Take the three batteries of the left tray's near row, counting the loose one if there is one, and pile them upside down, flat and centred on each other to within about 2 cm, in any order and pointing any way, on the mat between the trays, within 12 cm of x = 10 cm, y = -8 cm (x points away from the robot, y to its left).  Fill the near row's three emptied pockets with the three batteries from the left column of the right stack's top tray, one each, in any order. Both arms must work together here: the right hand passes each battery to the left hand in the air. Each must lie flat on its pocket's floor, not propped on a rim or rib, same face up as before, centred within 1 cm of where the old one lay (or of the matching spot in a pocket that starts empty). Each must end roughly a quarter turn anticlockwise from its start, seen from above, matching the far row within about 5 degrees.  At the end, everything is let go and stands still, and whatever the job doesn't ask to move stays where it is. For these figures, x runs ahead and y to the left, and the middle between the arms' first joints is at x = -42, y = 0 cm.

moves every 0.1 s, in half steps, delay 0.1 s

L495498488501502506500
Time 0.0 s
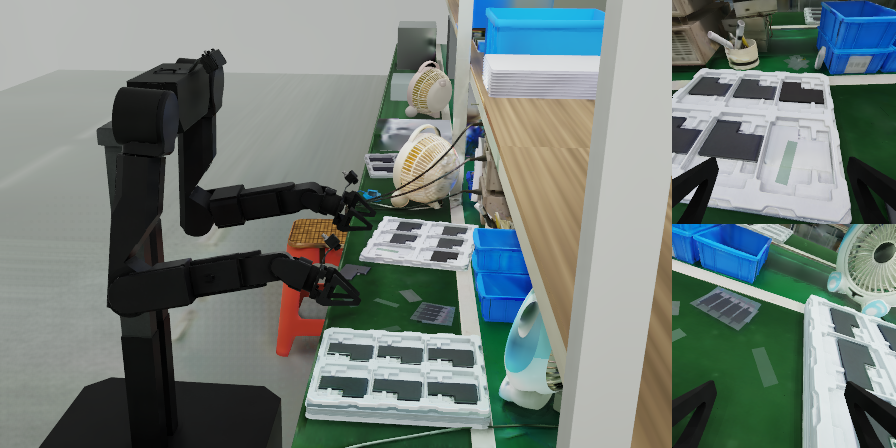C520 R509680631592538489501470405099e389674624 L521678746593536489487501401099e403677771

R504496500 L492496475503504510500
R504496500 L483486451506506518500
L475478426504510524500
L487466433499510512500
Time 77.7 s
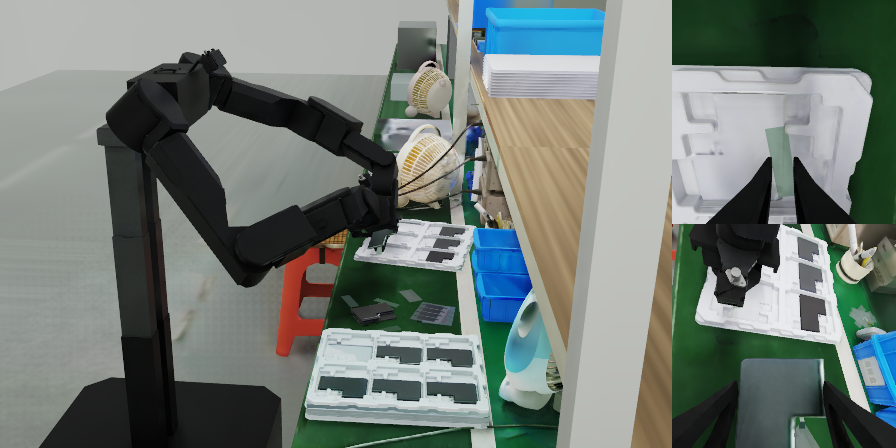C520 R526668701542565563591466474065e457644611 L526698744497599489404500526016e484612794

L506496501
L504496502
L504496500
L504498500
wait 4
L502496500
L502494502
L504490502
L505488506
L503490506500502500500
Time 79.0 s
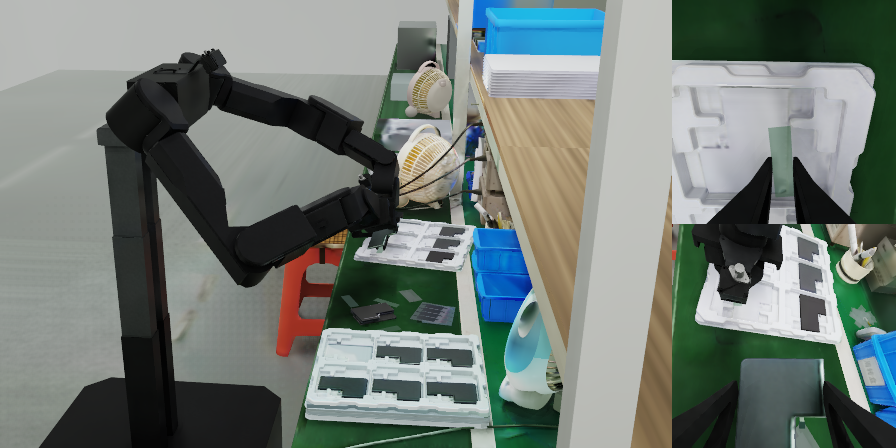C520 R526668701542565563591466474065e457644611 L526697744497599489404500527015e484611794

L501494508500504500500
L499498508500510500500
L499498506500514500500
L496502502500512500500
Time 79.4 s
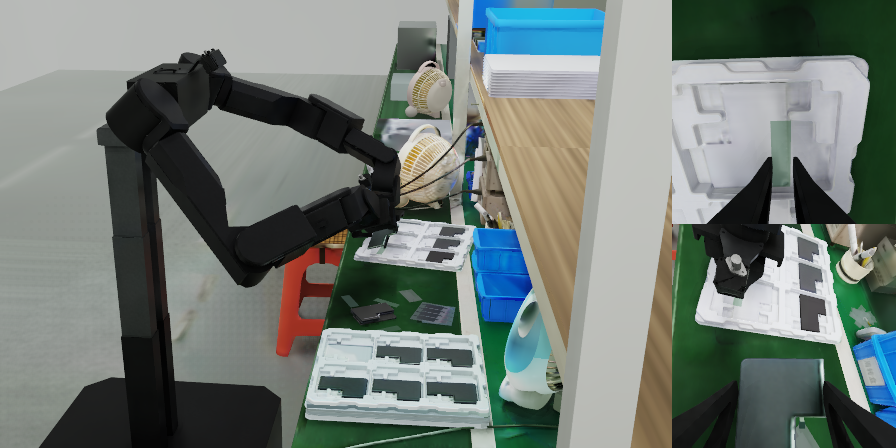C520 R526668701542565563591466474065e457644611 L527696745497599489406500533015e485610794

L496506498500508500500
L491506495
L494504497
L494504497
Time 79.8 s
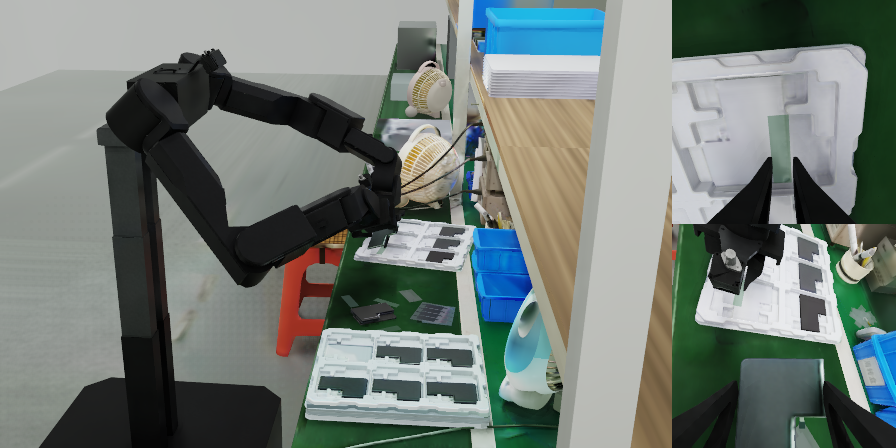C520 R526668701542565563591466474065e457644611 L527696746497599490407501536015e485610794

L494504497
L494504499
L494504499
L494502499
L496502498
L498500496
L498500496
hold
L500494498
L504488498
L515482492500498500500
L531474489502492500500
L551476483502486498523
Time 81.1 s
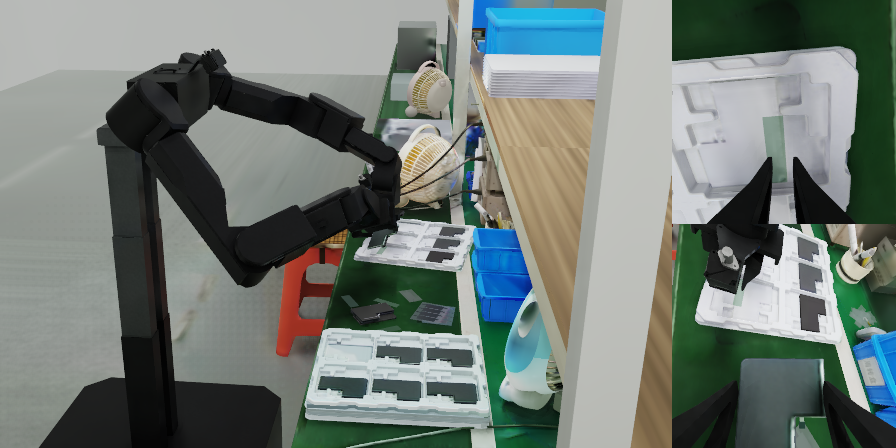C520 R526668701542565563591466474065e457644611 L527695745495599490406499535015e486609793

L557486482504482496523
L541494490504484498514
L532506497502488498500
L530510497502490498500
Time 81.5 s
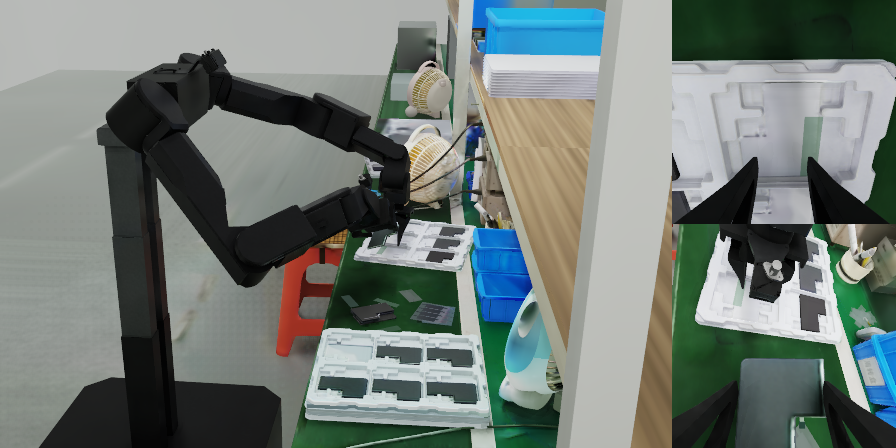C520 R526668701542565563591466474065e457644611 L534694743497600492404499527037e489608787

L524510498502492498500
L514512497
L508514503
L509518505
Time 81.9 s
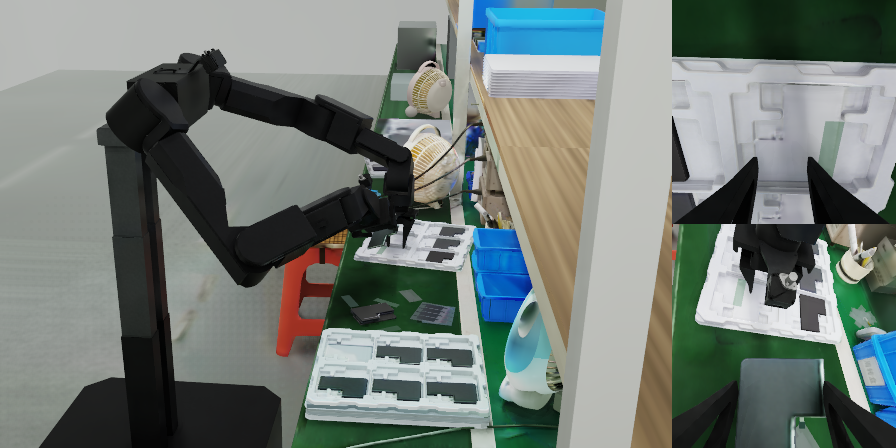C520 R526668701542565563591466474065e457644611 L537695742498600492403500525037e490609785

L508518501
L504520498
L502520500
L498516502
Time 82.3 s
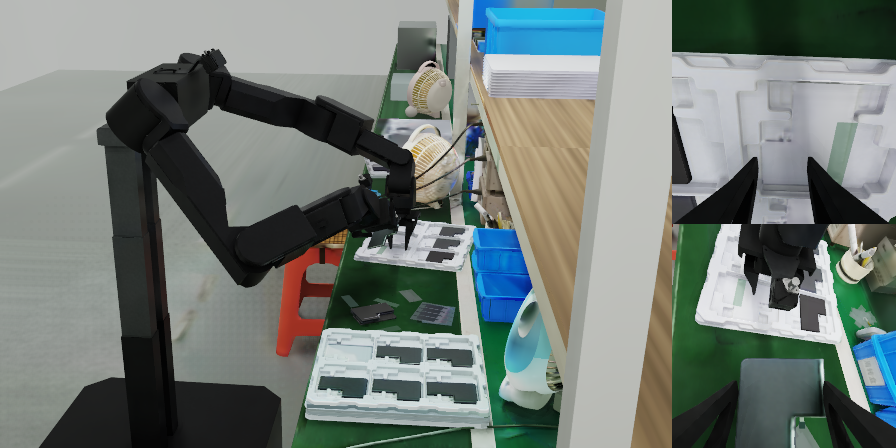C520 R526668701542565563591466474065e457644611 L538697742499600492403501525037e490609783

L498512504
L500508502
L500508502
L500508502
L500508502
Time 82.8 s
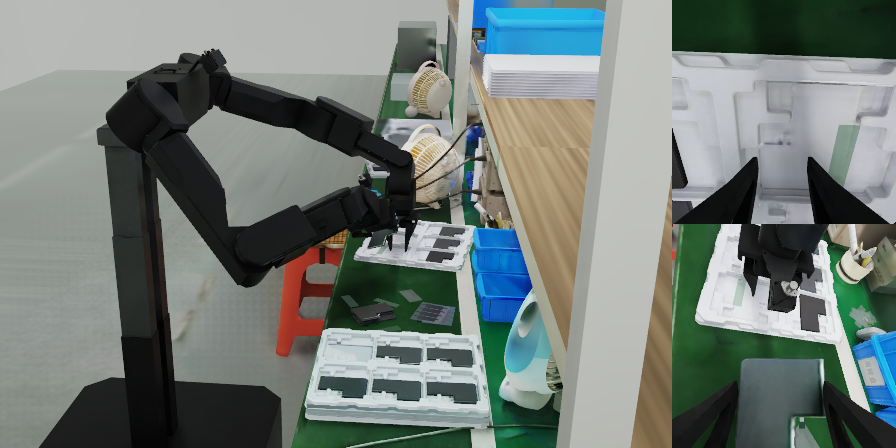C520 R526668701542565563591466474065e457644611 L538698742499600492403501524037e490610783

L500506500
L500504500
hold
hold
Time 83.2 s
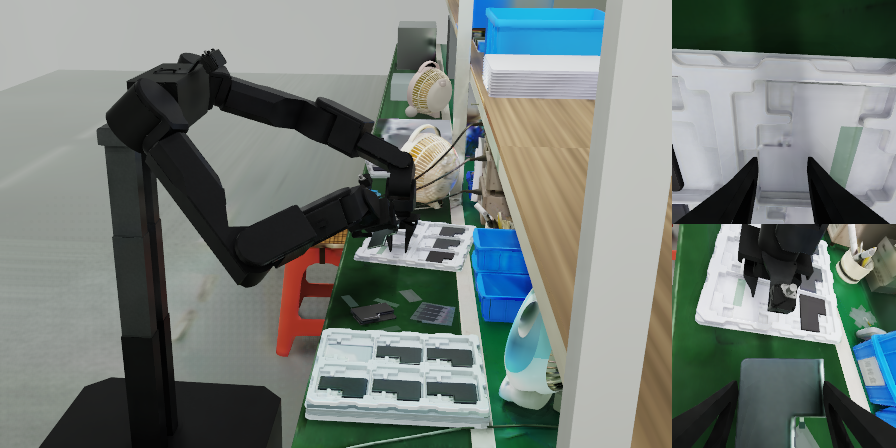C520 R526668701542565563591466474065e457644611 L538698742498600492403500524039e490610782

hold
L500500500500500500509
L500500500500500500509
L500500500500500500505
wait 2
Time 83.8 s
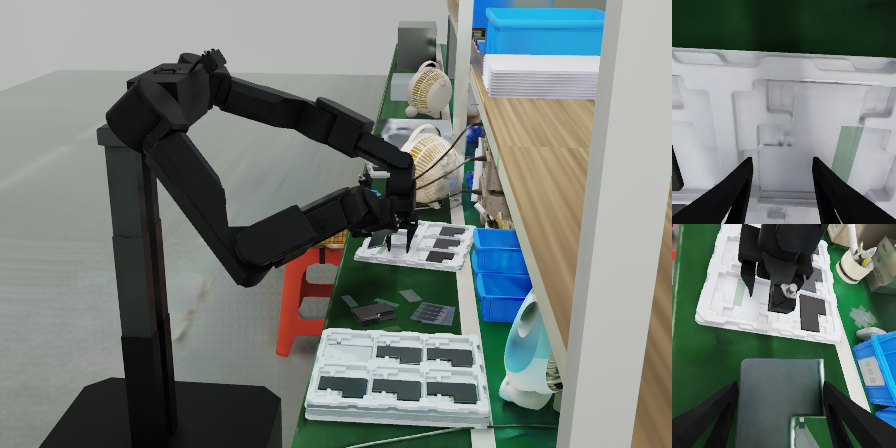C520 R526668701542565563591466474065e457644611 L538698742498600492403500524046e490610782

hold
L500500500500500500505
L500500500500500500505
L500500500500500500507
L500500500500500500505
L500500500500500500507
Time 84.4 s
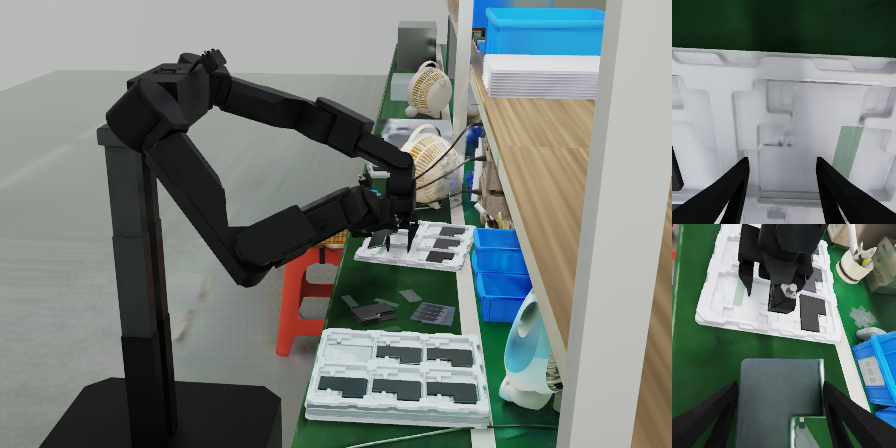C520 R526668701542565563591466474065e457644611 L538698742498600492403500524052e490610782

L502500500500500500506
L504500500500500500508
L504500500500500500506
L504500500502500498508
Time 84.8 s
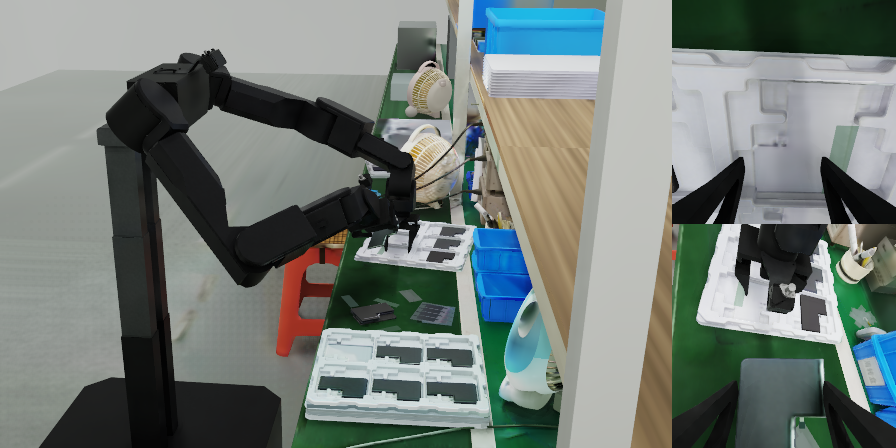C520 R526668701542565563591466474065e457644611 L537699742497600492403499525059e490610782

L506500499502500498507
L506498497500498498505
L508500497
hold
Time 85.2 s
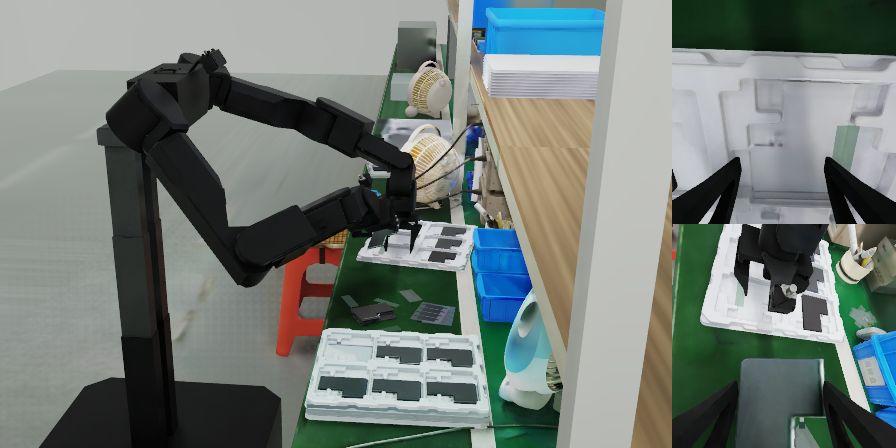C520 R526668701542565563591466474065e457644611 L538699742499600493403500524064e490610782

hold
hold
L500498500500500500505
L500498500500500500505
hold
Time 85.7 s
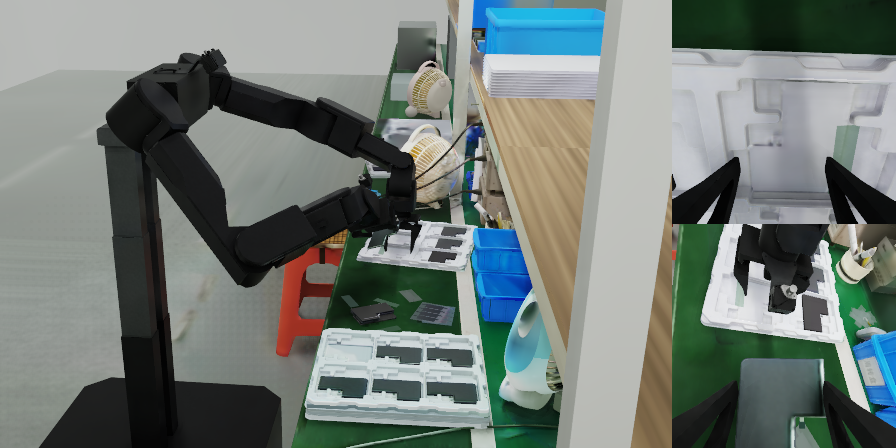C520 R526668701542565563591466474065e457644611 L538699742498600493403500524066e490610782

hold
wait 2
L502498498498500500505
L502498498498500500505
L504498500500500498507
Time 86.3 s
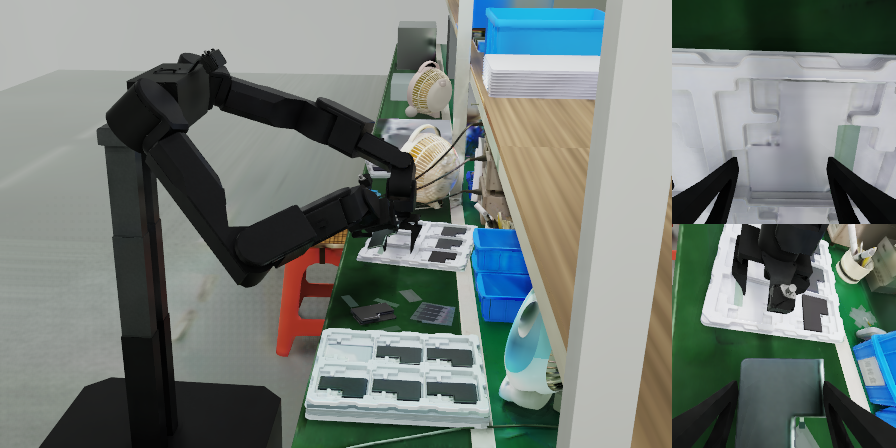C520 R526668701542565563591466474065e457644611 L538699742497600493403499524069e490610782

L506498497500500498506
L506498497500500498505
hold
hold
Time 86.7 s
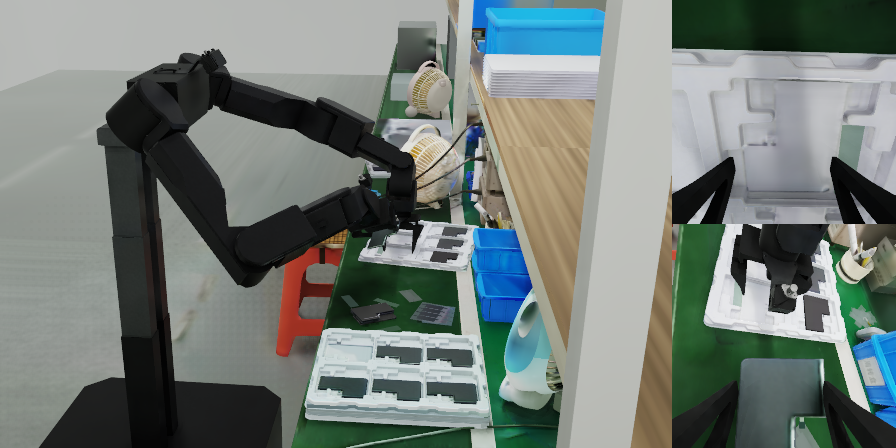C520 R526668701542565563591466474065e457644611 L538699742498600492403500524073e490610782

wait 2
L502500500500500500481
L500500500500500500481
L498500500500500500489
hold
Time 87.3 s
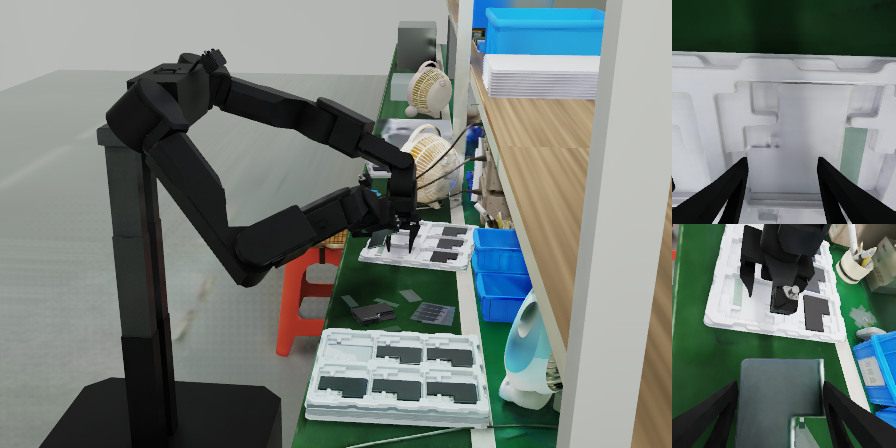C520 R526668701542565563591466474065e457644611 L539699742498600492403500524053e491610781

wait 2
L502496504
L504492504
L508482503500502498500
L511476505500504496500
L512458501495504494500
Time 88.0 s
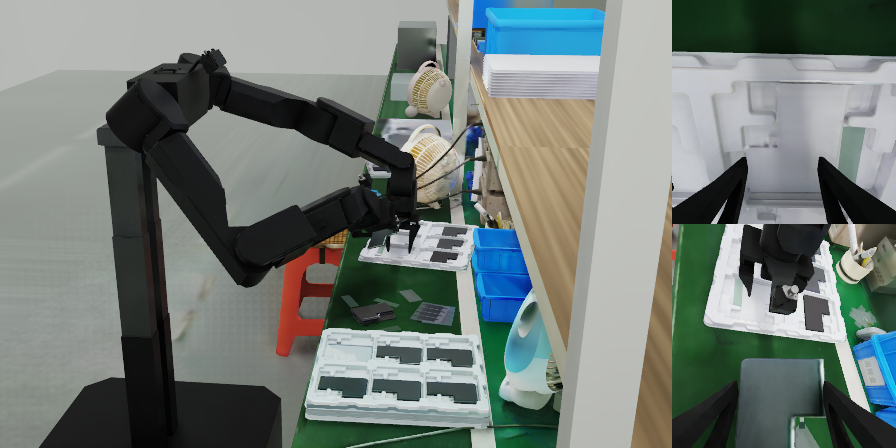C520 R526668701542565563591466474065e457644611 L539698742498600493403500525054e490609782

L510444501493506495500
L504432502482504496540
L502426496473504495540
L497422486463506494533
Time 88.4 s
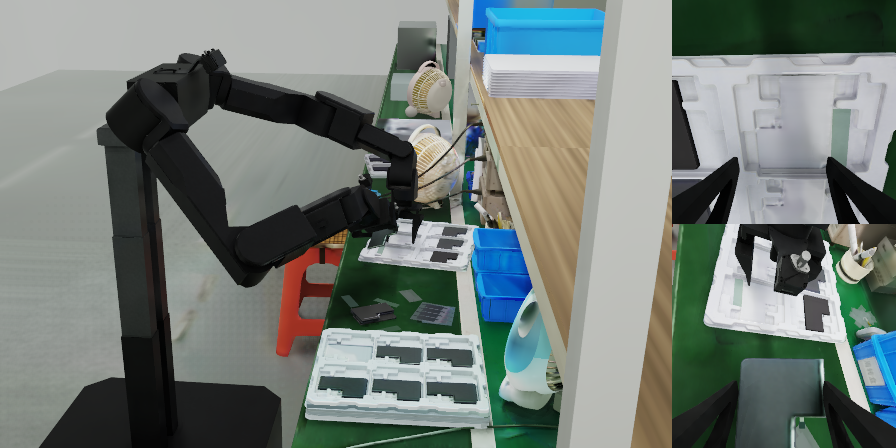C520 R526668701542565563591466474065e457644611 L539688742500599484404504528086e489605788

L494422478459508494514
L486434459459510494505
L480442444459510492500
L473454432461510494500
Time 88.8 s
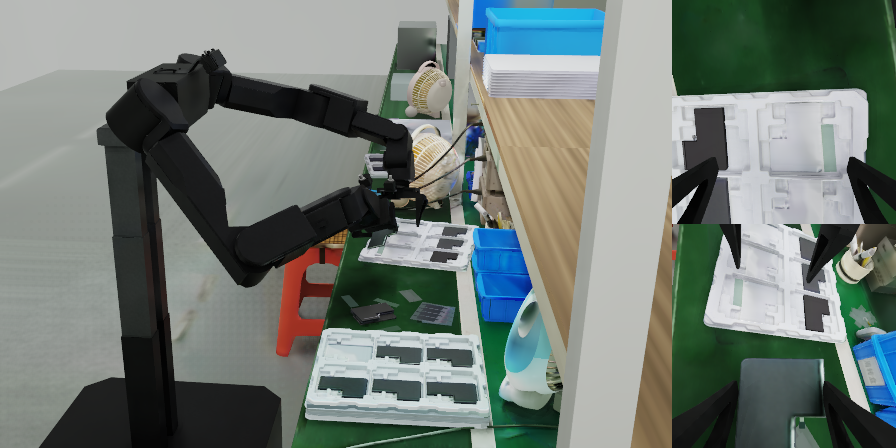C520 R526668701542565563591466474065e457644611 L537675734502590456406516529099e485603797

L467464433463510496500
L471482455476506498500
L474480456476506498500
L474470444468506497500
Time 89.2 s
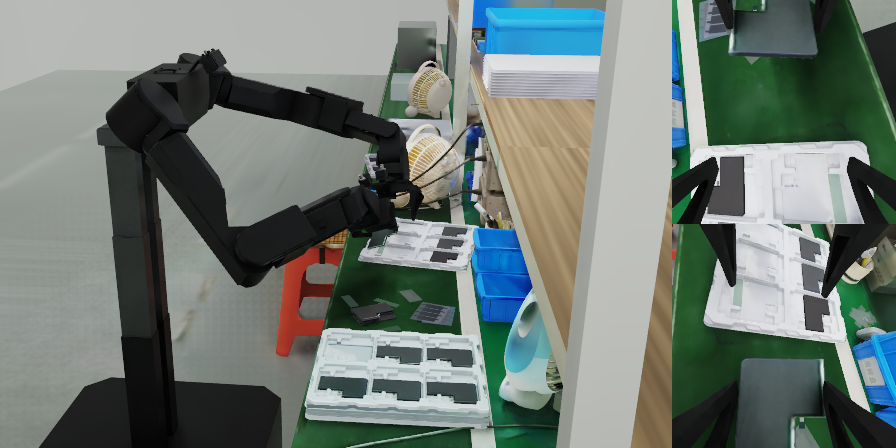C520 R526668701542565563591466474065e457644611 L532669721501577436408525529099e483606800

L475476454474506497500
L474484458478506498500
L480480458476504496500
L480480462478506498500
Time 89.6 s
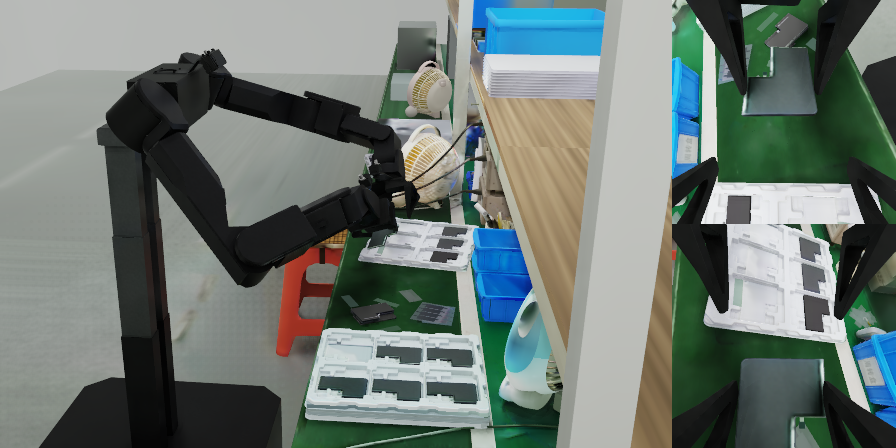C520 R526668701542565563591466474065e457644611 L529666713500566425409531527099e481609800

L481492466486506499500
L489500467490502499500e497526492
L492500475492502499500e497524492
L489502469494504499500
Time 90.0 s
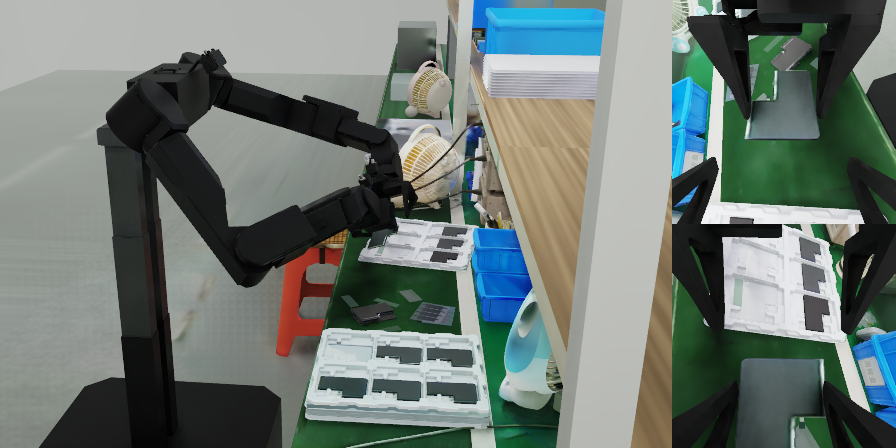C520 R526668701542565563591466474065e457644611 L527666710500561421409533526099e481612800

L493502475
L496502476
L494502482
L496504482
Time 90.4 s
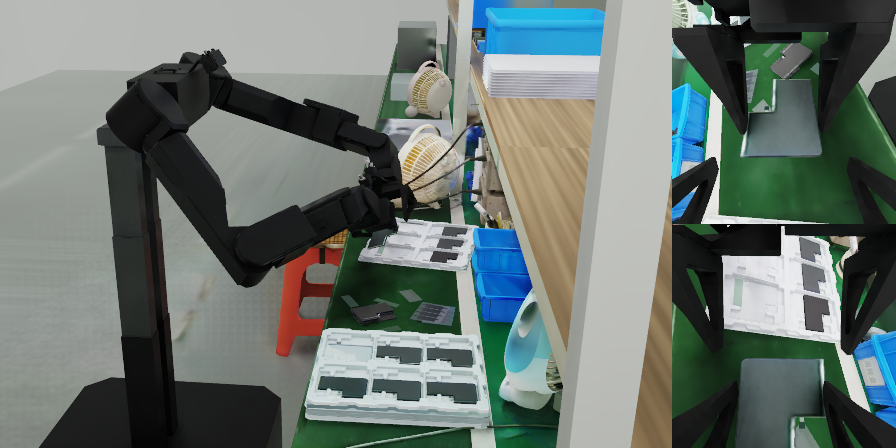C520 R526668701542565563591466474065e457644611 L527667707499561420410534527099e481614798

L498506484
L496510480
L496510484
L499508490
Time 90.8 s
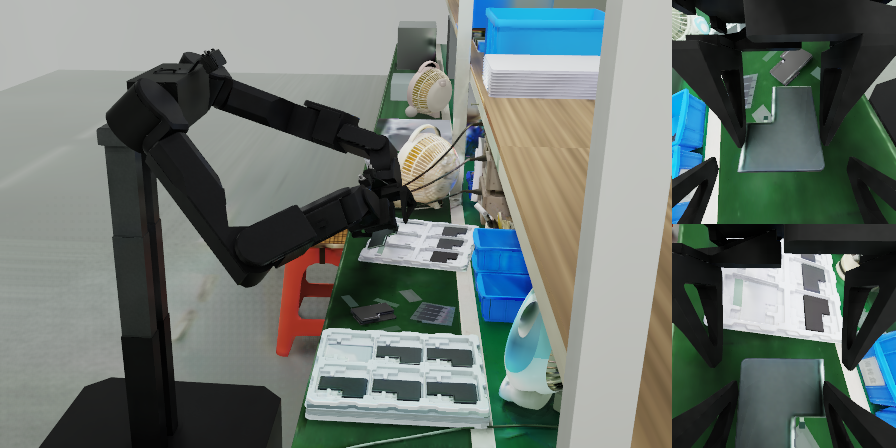C520 R526668701542565563591466474065e457644611 L526668704499560420410535527099e482615797

L502504496
L502504498
L502504498
L502504498
L502504500
hold
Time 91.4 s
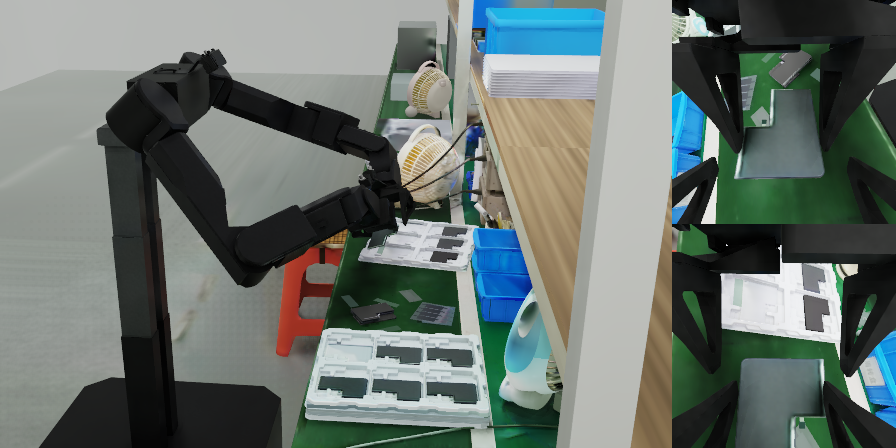C520 R526668701542565563591466474065e457644611 L526668704499560420410534527099e482615796

hold
hold
hold
L502498498500500500460
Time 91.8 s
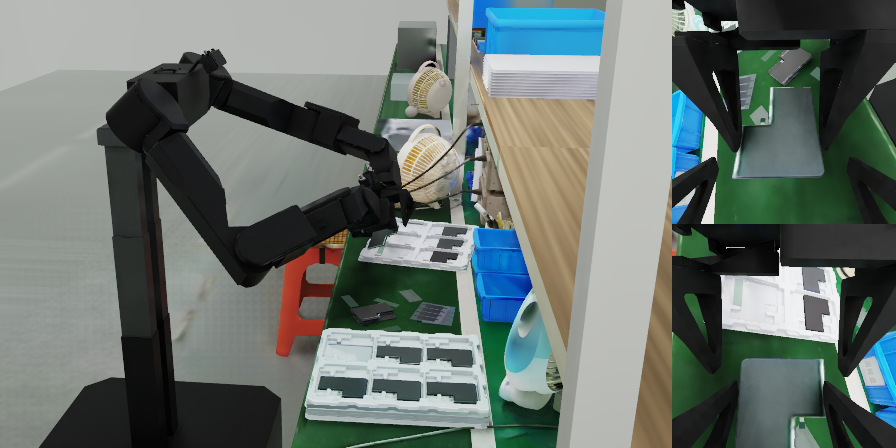C520 R526668701542565563591466474065e457644611 L526668704499560420410534527099e482616796

L502498500500500500460
L504498498500500500466
L504498500500500500487
L504496500500498500488
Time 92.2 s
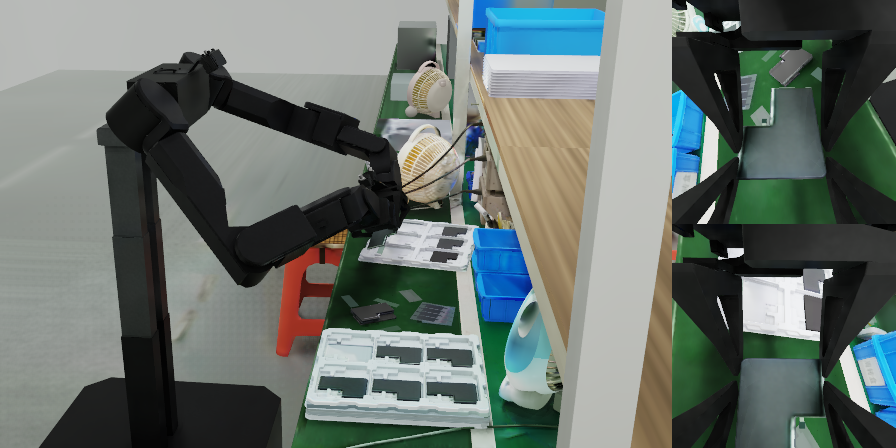C520 R526668701542565563591466475065e457644611 L526669703499560420410534527065e482616796

L504496500500498500488
R500500500500498500514 L502496500500500500488
R500500500500498500513 L502498500
R502498500500500498511 L504498502
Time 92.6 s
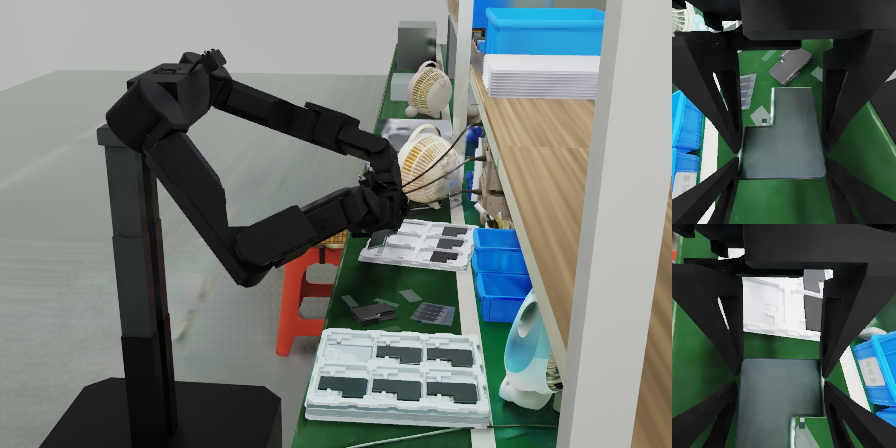C520 R525668701542565564591466475075e457644611 L527669703499560420410534527065e482616796

hold
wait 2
R498496496 L500500502
R493492493 L501500506
R486484477500506502500 L503502514
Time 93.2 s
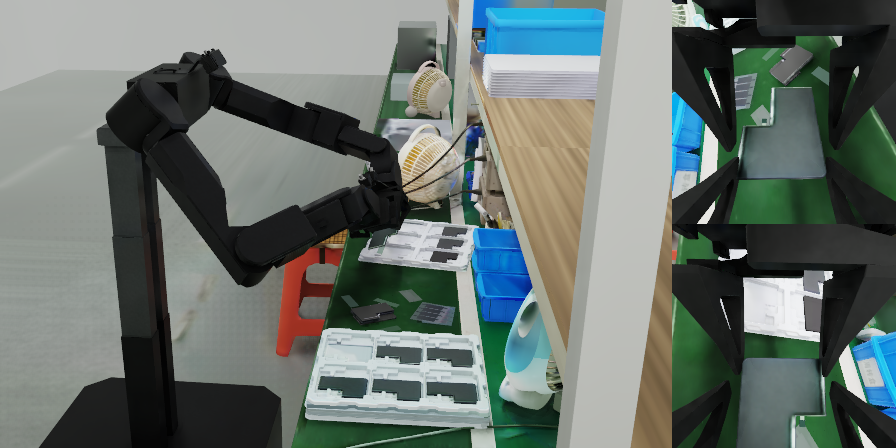C520 R525667700542565563591466475076e455644610 L527668703499559420410534527065e482616796

R480478462502514504500 L506502523502498502490
R478478442507524505500 L511502533509498505490
R469492433507532511500 L513496535509496505490
R475510426507530511500 L520490536506494503490
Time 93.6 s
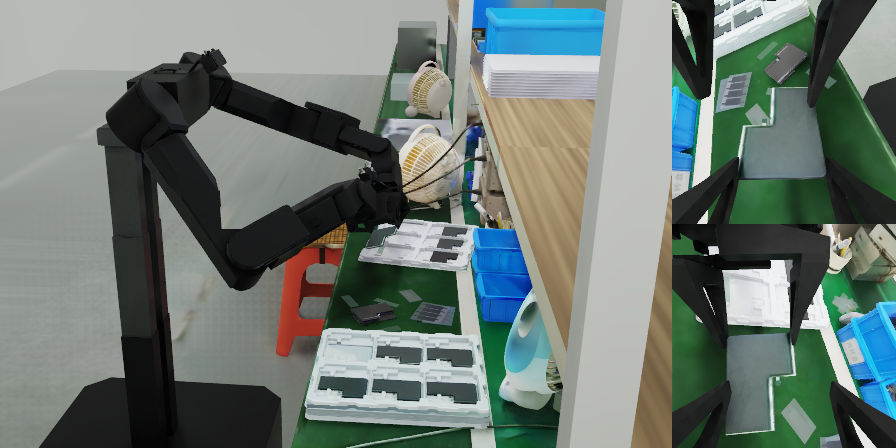C520 R524663690550566556586469459076e451645606 L527669706496561421409530528065e482615796

R485510429507526509500 L514494539506496503490
R495512428505526510500 L514498541508496503490
R497514428505524508500 L516500541508496503490
R495520426507524509500 L516500541506496503490
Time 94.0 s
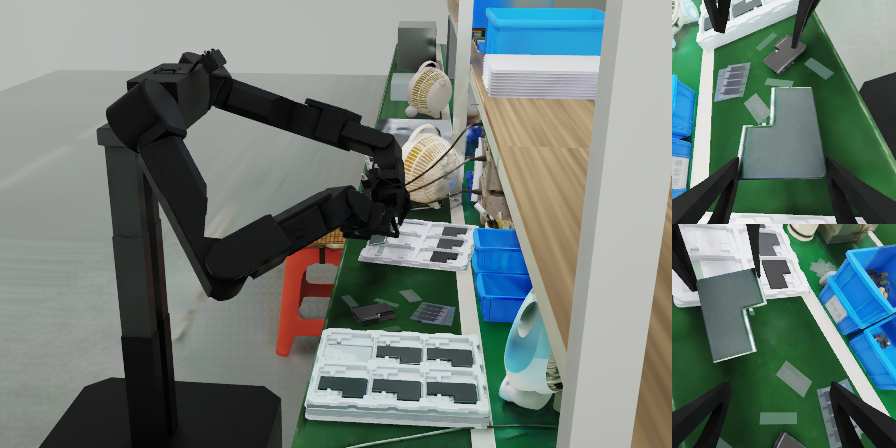C520 R525664675558566548577475442076e442647599 L528668711494564424408526529065e483613797

R496524422505526510500 L516504543506496503490
R495520448503516508500 L514504537506496501490
R493516450503516508500 L516504539508496501490
R498518438505522508500 L514504541506496501490
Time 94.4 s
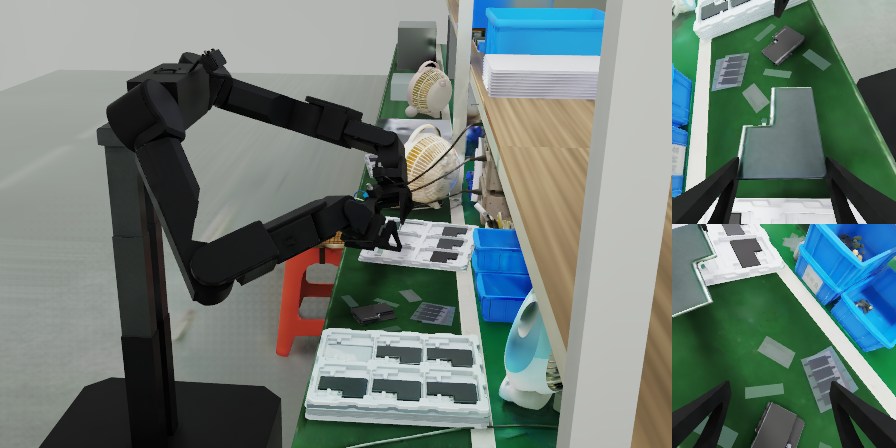C520 R526666664562567541569479431076e436647595 L529669715493566425407523529065e483611797

R498524418505526510500 L519506546508496501490
R493522444505516508500 L514504541506496501490
R497522446503518508500e471510493 L514502539506496501490
R500528434505524512500e469510495 L512504541506496501490
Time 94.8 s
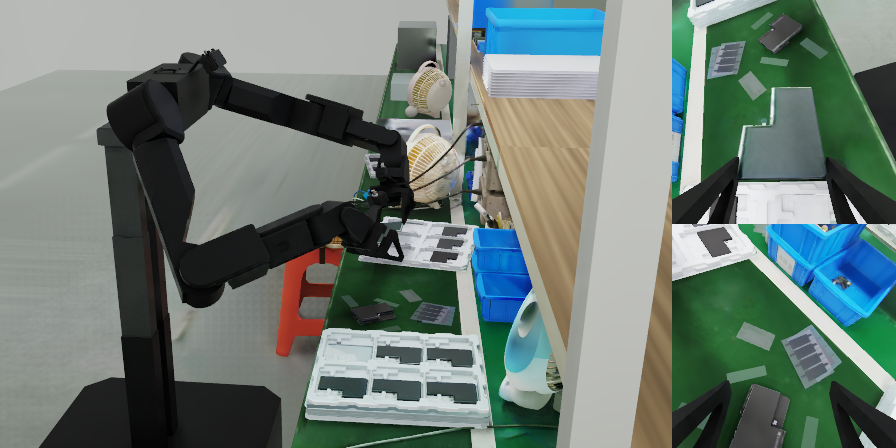C520 R527667654564568536562482424076e432648593 L530670718492568427406520529065e483610798

R502532417505528512500 L517506547508496503490
R496530440503518510500 L514504541506496501490
R496528436503520510500 L516502539506494501490
R497528430505524512500 L512502541506496501490
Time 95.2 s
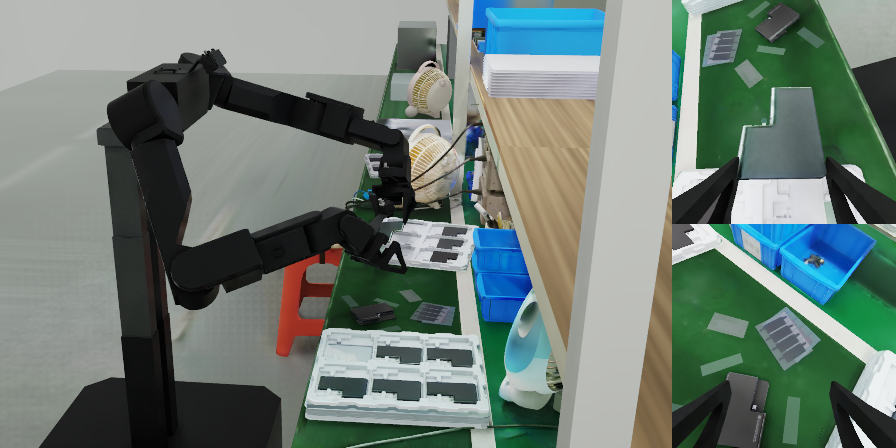C520 R529669643567569528551486415076e429648591 L531672723491569429406517529065e483609798

R500534414505528514500 L517504547508496503490
R496530436503518510500 L514502539506496501490
R496530438503518510500 L516502539506496501490
R495530432503524512500 L510504541506498503490
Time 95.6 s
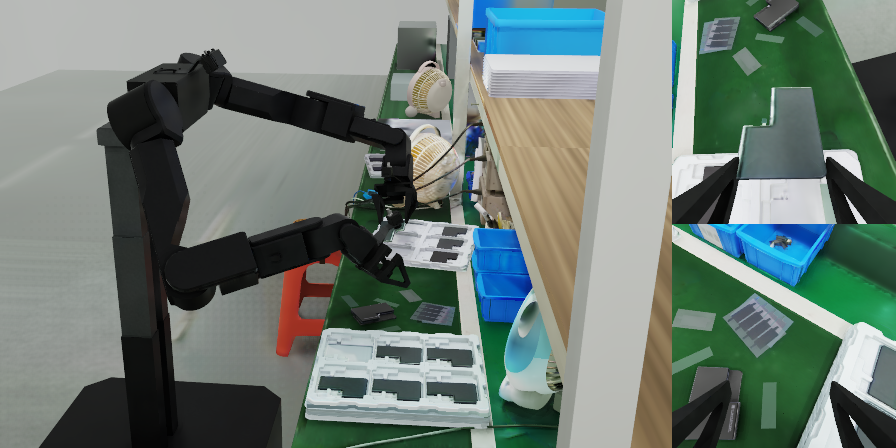C520 R530671631567571521540490409076e427648590 L533673728489571430405514529065e484607798

R498532414505528514500 L517506547508496503490
R494528436503518510500 L513502533506496501490
R496530434503520510500 L511502531506496501490
R497532430503524510500 L509504533506498501490
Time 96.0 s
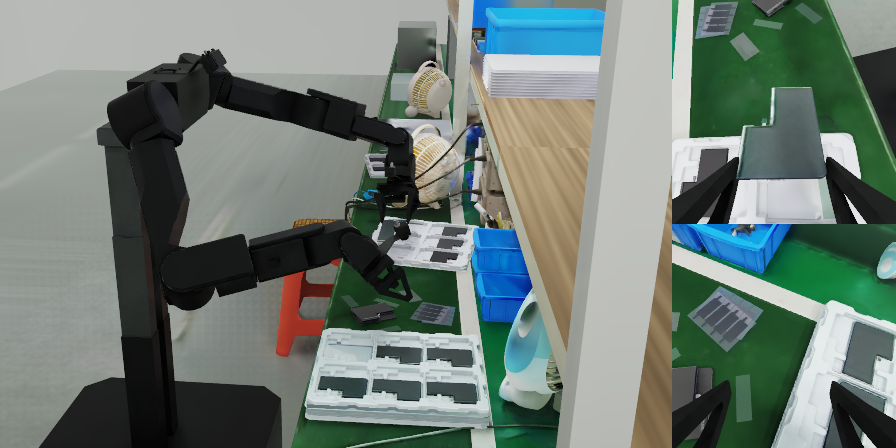C520 R532673620567573513527493404076e426647589 L534674733489573433405511528065e484606797

R498532414505530512500 L514506541508498501490
R494526438503520510500 L511500529506496501490
R496526438505520510500 L511502529506496503490
R499528430505526510500 L509502529504498504490e509478491
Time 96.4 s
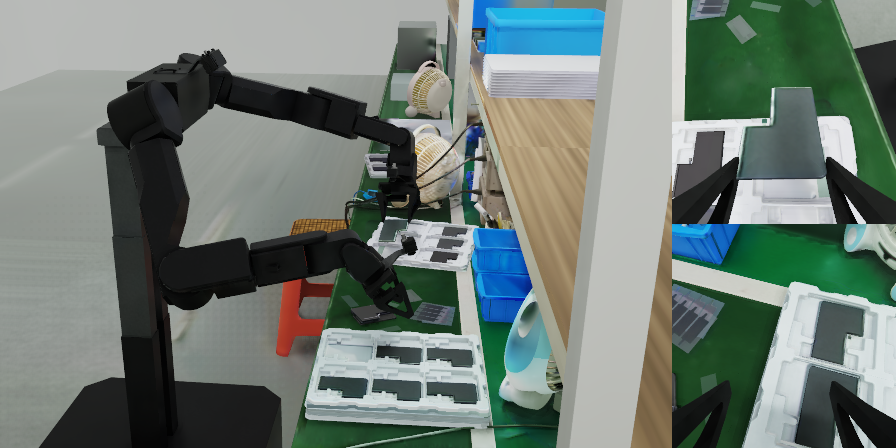C520 R533677608565576505513496401076e425647589 L535676738487574434404508527065e485604797

R501530426505528512500e503506508 L514506537508496501490e511474491
R502534438505526510500e507510513 L511506531508498503490
R507534451505526506500 L511508529509498505490
R504532478505516506500 L510510523508498503490
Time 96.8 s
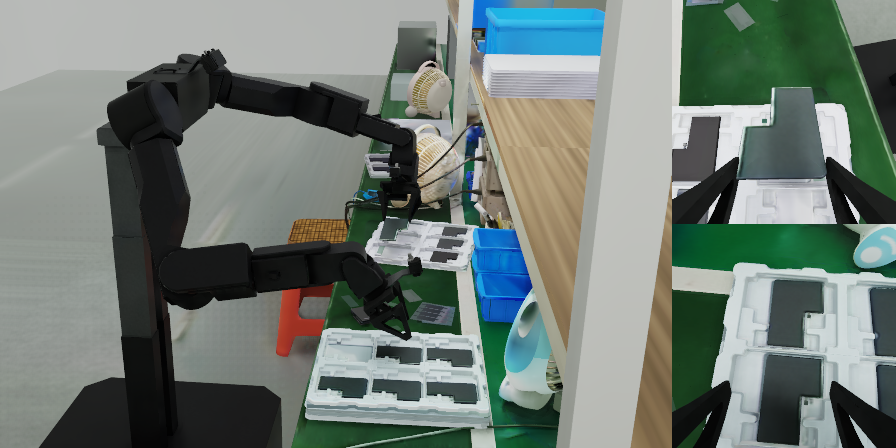C520 R533682595560580495494498400076e426648589 L536678744486577438404504526065e486601795

R503534492504508504500 L508508515506498503490
R503532494 L508510517506498503490
R502534496 L508510517
R498530498 L507512511
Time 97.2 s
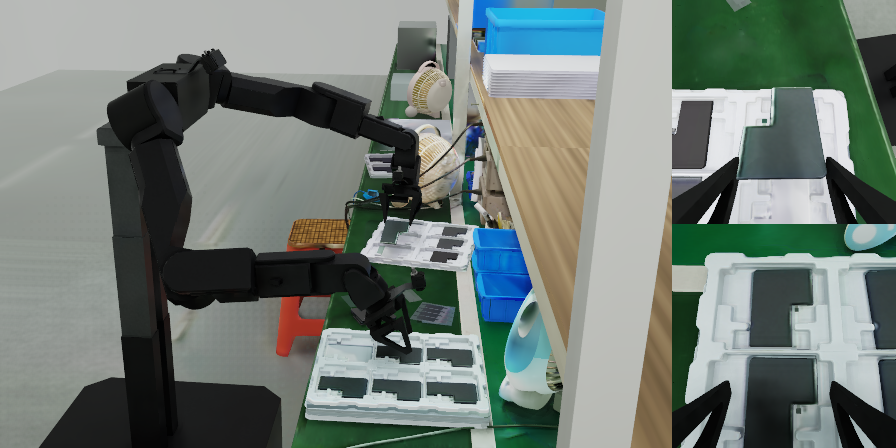C520 R533688593559580494491500400076e427649591 L537681747485579440403500525065e488601792

R496526500 L505514510
R496524504 L503518506e508496483
R496526504 L500518504e508498483
R494526505 L499516508
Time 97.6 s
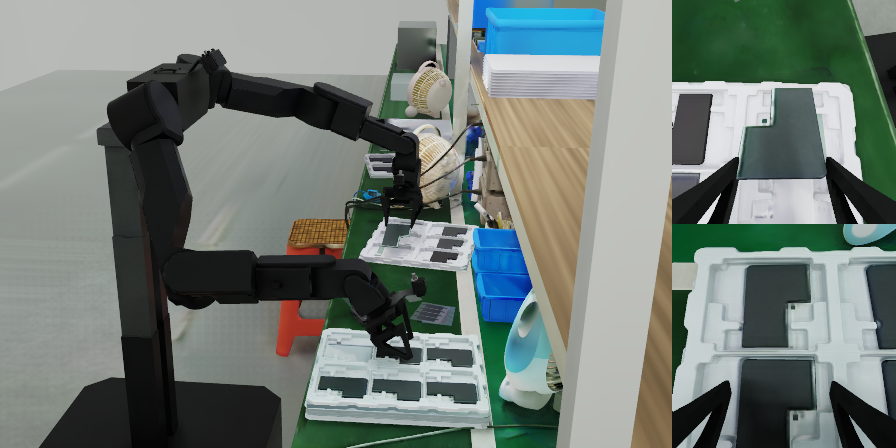C520 R534689593560580494490500400076e427649591 L537684747484579441403499525065e489602790

R494526505 L507510505
R494524505 L502510504502500500490
R495522507 L500508504
R493518507 L500504504
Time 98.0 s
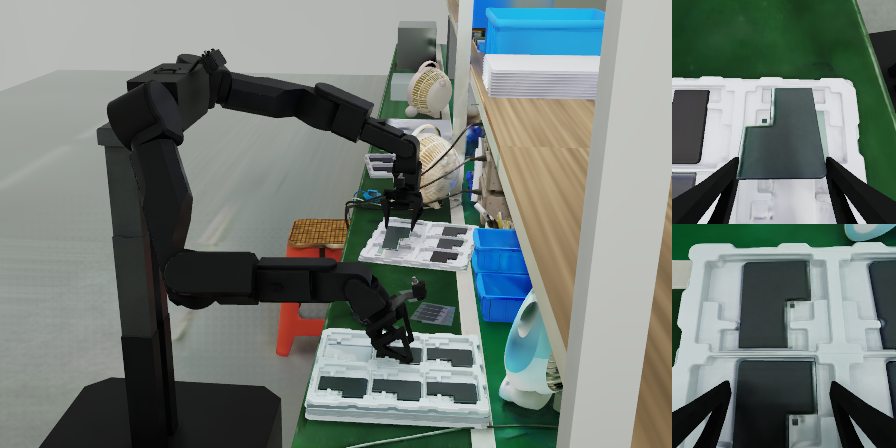C520 R534691592560580494490500401076e427649592 L538685747485579440403501525065e489602789

R493516507 L500502504
R495516507 L500502504
R497512506 L498502504
R496508504
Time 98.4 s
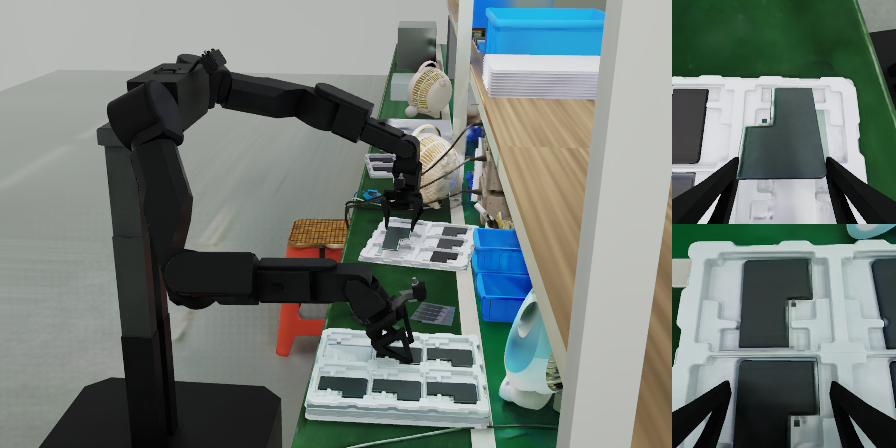C520 R534692593559580494490500400076e427650592 L538685747485579441403500525065e490602788

R496504500
R496504500
R496504500
R496504500
R498504500
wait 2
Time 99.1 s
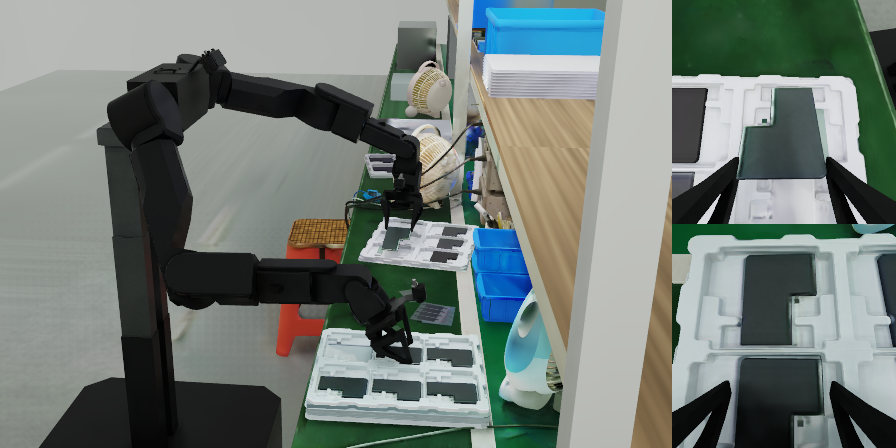C520 R533692593559581494490500400076e427650592 L538685748485579441403500525065e490602788

hold
L498504500
L498508500
L496514500
L494522501
L492528499
L494532497502500504490
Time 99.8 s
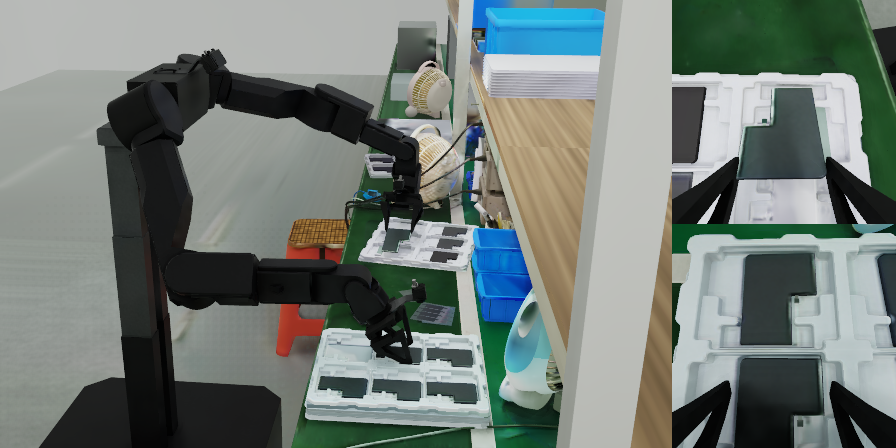C520 R533692593559581494490500400076e427650592 L538688748485580441403501525065e490603788

L497520492
L501518490
L501516494
L500524500
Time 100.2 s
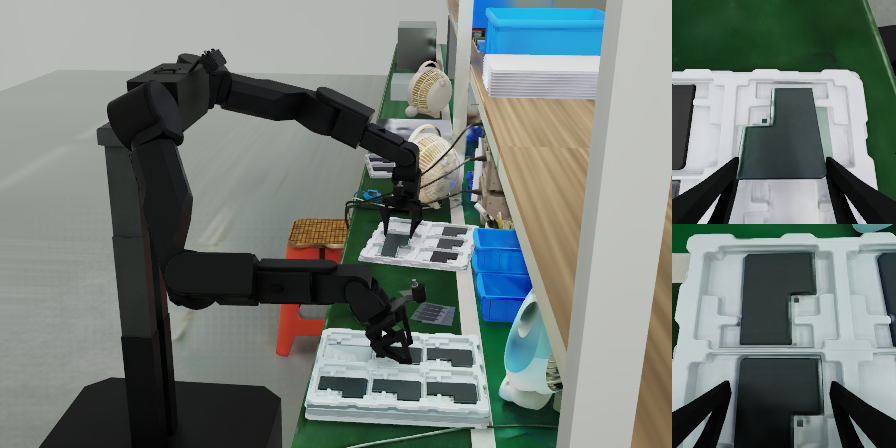C520 R533692593559581494490500400076e427650592 L538691747485580441403500526065e490605785

L498524498
L500524496
L498528496
L496526498
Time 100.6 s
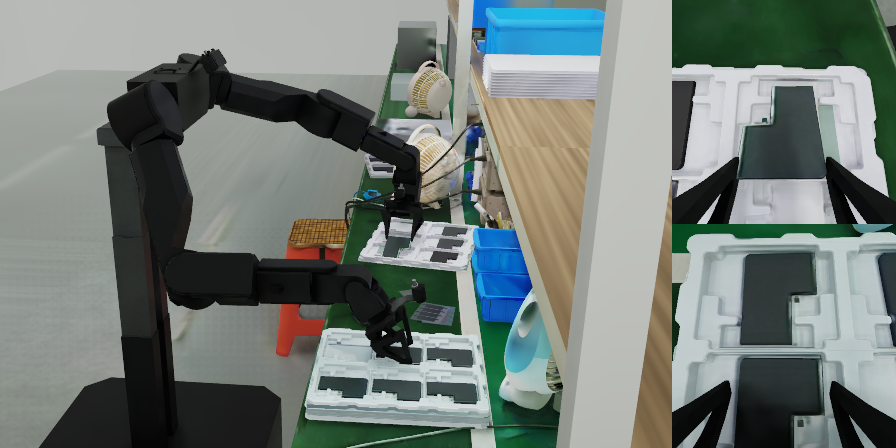C520 R533692593559581494490500400076e427650592 L539693747485579441403500525065e491606783

L494520497
L494514497
L494512497
L494512497
L494512497
L494512497
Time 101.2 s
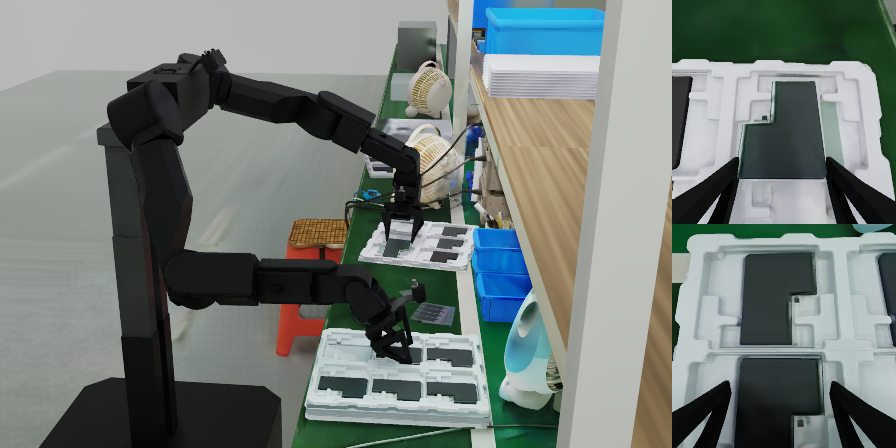C520 R533692593559581494490500400076e427650592 L539694747485579441403500525065e491607782

L494510497
L494508497
L496504498
hold
